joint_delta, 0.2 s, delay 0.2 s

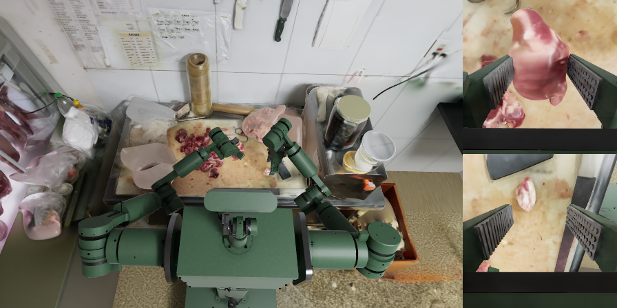R joints 154 -108 52 66 32 -123 -44, 456 -174 136, 1 1 -100, -99 -11 -1, 62. L joints -131 -116 139 -64 -11 85 -13, 558 -11 97, 30 -28 -91, -69 -72 -1, 58. Camera -181 28 1309, 52 -1 -86, 1 -100 2

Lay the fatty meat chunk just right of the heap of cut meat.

R500500500500500500500502 L513502501573504421519494
